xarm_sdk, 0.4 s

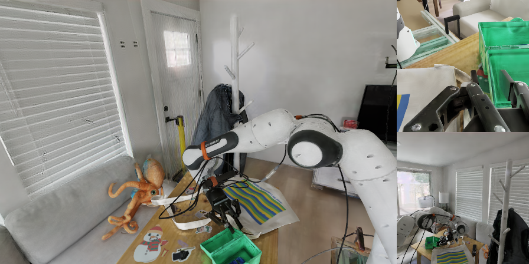R 440 83 45, -79 47 -39, 51 86 -2, 33. Camera 262 575 629, 50 -79 -37, -86 -51 -6
arm.set_servo_cartesian([439.8, 83.2, 45.2, -177.6, -66.8, 146.9])
arm.set_gripper_position(316)

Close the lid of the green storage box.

arm.set_servo_cartesian([441.8, 85.3, 41.2, -179.5, -68.0, 149.4])
arm.set_gripper_position(5)
